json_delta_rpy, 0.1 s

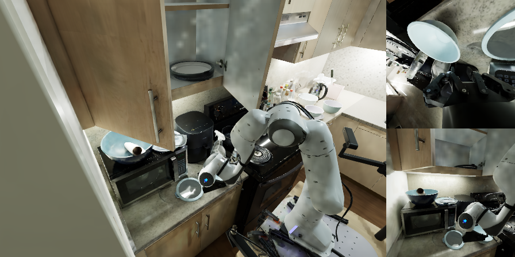R 551 90 130, 49 -60 -63, 54 78 -33, 42. Camera 0 730 1061, 60 -55 -58, -67 -74 0

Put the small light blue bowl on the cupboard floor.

{"arm": {"position": {"x": 0.4, "y": -3.6, "z": -7.0}, "grip": 0.49}}
